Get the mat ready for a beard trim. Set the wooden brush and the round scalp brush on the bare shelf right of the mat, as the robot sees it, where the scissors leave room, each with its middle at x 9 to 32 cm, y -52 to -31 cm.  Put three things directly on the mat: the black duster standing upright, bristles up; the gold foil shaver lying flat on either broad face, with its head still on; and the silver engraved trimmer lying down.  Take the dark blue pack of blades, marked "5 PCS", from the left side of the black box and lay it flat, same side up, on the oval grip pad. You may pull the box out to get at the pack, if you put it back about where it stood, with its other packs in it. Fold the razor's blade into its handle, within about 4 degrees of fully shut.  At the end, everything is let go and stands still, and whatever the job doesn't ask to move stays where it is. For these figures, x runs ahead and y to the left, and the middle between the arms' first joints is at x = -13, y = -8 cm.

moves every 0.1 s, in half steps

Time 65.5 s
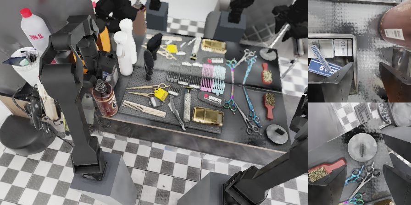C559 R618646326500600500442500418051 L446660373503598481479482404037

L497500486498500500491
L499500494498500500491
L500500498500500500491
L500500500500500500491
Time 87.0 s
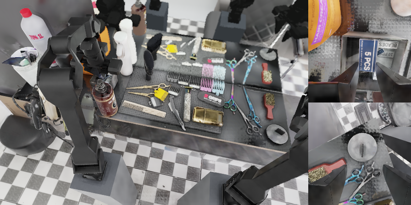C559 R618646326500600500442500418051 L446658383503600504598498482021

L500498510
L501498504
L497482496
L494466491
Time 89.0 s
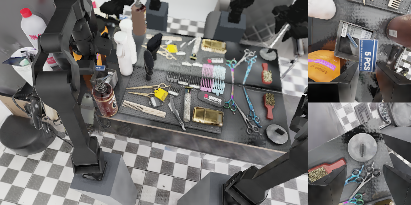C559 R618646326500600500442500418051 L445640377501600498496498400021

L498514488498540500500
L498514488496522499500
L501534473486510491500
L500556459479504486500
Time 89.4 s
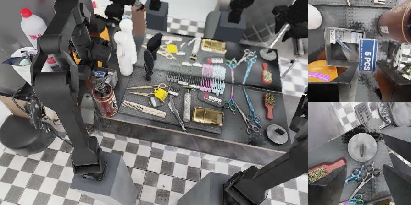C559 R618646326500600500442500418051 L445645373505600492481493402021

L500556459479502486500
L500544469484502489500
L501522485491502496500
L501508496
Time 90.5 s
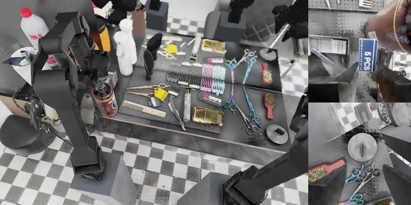C559 R618646326500600500442500418051 L445654367512598481480484403021

L504534501500496490500
L507532503500498492500
L506518511500500500500
L506506519502500508500
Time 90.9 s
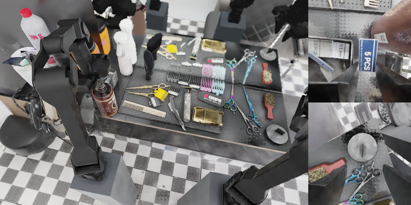C559 R618646326500600500442500418051 L446659369515597482481485403021

L507498525504502511500
L505498527504500511500
L504498530504502507500
L503498528503502505500
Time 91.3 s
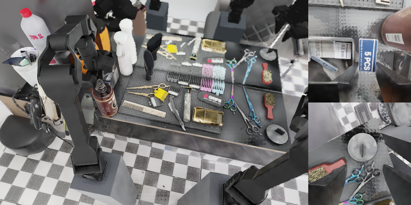C559 R618646326500600500442500418051 L447659374508598484481486403021

L503500516
L501500504
hold
hold
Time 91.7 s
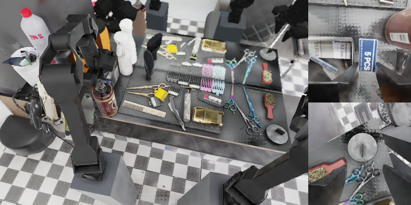C559 R618646326500600500442500418051 L447659375507599484480486403021

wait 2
L502500508
L502498518502500502500
L501498524
L503498526504500501500
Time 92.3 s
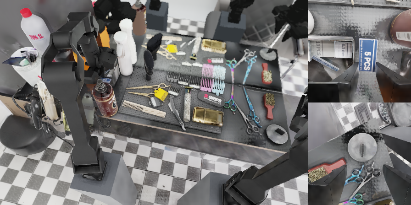C559 R618646326500600500442500418051 L448659379506599486481487403021

L503500526508500500500
L503502528512500498500
L503502528515500495500
L505500527519500494500
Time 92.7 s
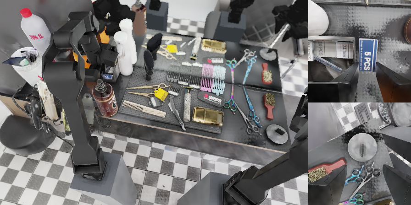C559 R618646326500600500442500418051 L449659384508599494481496402021

L505502527524500495500
L506502529526500497500
L505502527524500499500
L505500526522500500500
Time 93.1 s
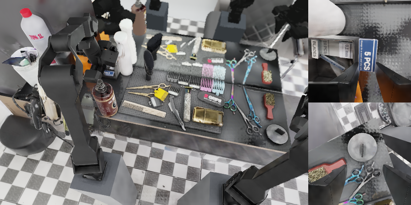C559 R618646326500600500442500418051 L450660390510599511481513403021

L505500513514500499500
L501500506
hold
hold
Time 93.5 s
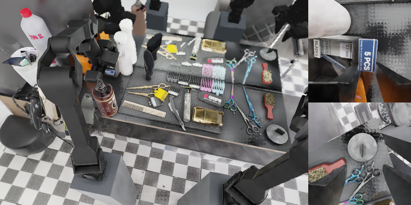C559 R618646326500600500442500418051 L450660391511598515481517403021

hold
L497484486489506506500
L494468471478510513500
L486436460480506514500
L479418453484498513500
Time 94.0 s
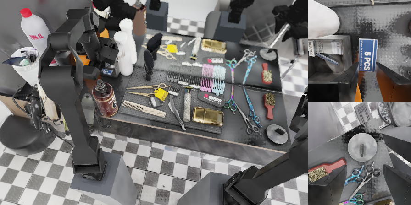C559 R618646326500600500442500418051 L448651385504600503476504403021

L485422464490494510500
L498434468491494508500
L529460474496496503500
L553476479
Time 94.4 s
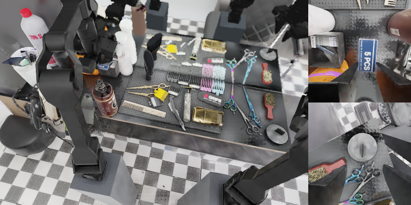C559 R618646326500600500442500418051 L450640380499600499479499402021

L591490478504498497500
L615494475504498497500
L635498473505496495500
L640502474505496495500
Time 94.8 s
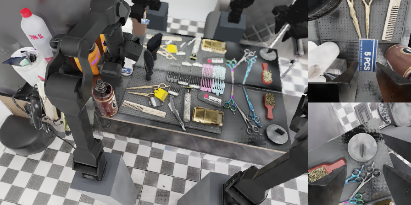C559 R618646326500600500442500418051 L474639375501600502481502402021

L642510476505496493500
L642518478504498491500
L639528483504500489500
L640536485504502489500
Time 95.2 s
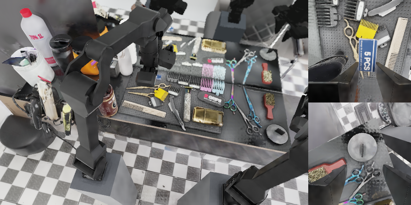C559 R618646326500600500442500418051 L502643370506600505482506402021

L640536487506500489500
L642536484506500489500
L640534485504500487500
L638536485504500487500
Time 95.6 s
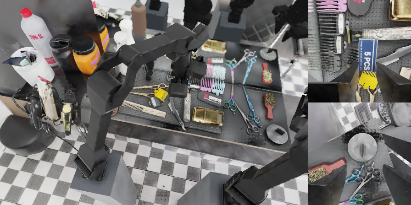C559 R618646326500600500442500418051 L530651367513599509482511402021

L633542490502498491500
L627546493
L598550499496500503500
L566552505494500509500
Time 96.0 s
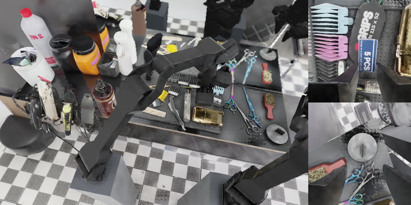C559 R618646326500600500442500418051 L551660365515599509483511402021

L536540507495500507500
L524528506497500505500
L511524504
L505524503
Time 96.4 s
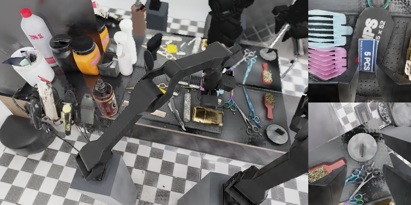C559 R618646326500600500442500418051 L556668366510599506482507402021

L500514502500500500514
L500506500500500500512
L500500500500500500505
hold
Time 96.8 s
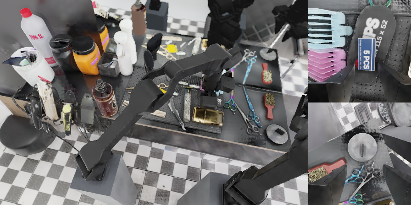C559 R618646326500600500442500418051 L556670366510599506482507402032

hold
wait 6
L497480496
L495462495
L484440491500496498500
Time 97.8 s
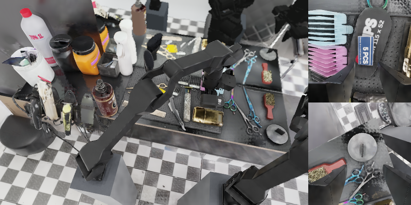C559 R618646326500600500442500418051 L556664366510599506483507402032

L473430489500492498500
L449430479499472494509
L429436471498456488509
L421446471498450488511
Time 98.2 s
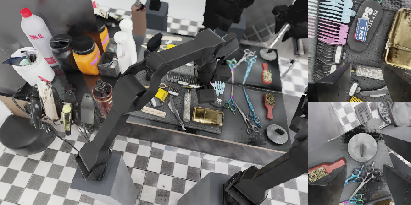C559 R618646326500600500442500418051 L545651362514599508505507400042

L425448470498454488506
L442460477498466492506
L460472485499476494500
L480488494500488498500
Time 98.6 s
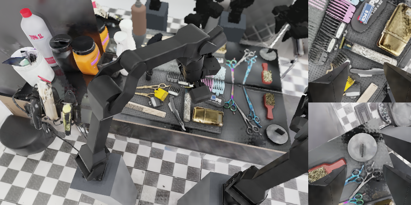C559 R618646326500600500442500418051 L535643358517598511526506404048

L493498497
hold
hold
hold
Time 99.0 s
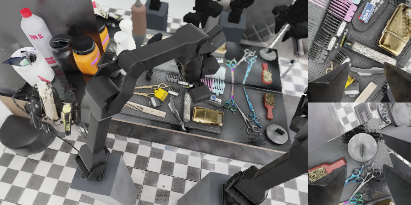C559 R618646326500600500442500418051 L534642358517598511528506404048

hold
hold
hold
hold
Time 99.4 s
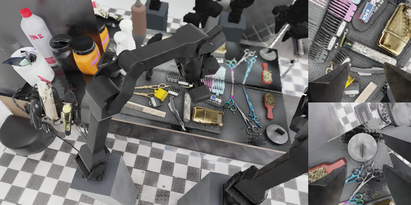C559 R618646326500600500442500418051 L534642358517598511528506404048

hold
hold
hold
hold
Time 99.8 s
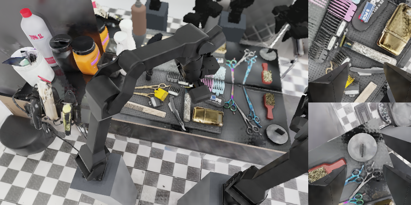C559 R618646326500600500442500418051 L534642358516598511528506404048

hold
hold
hold
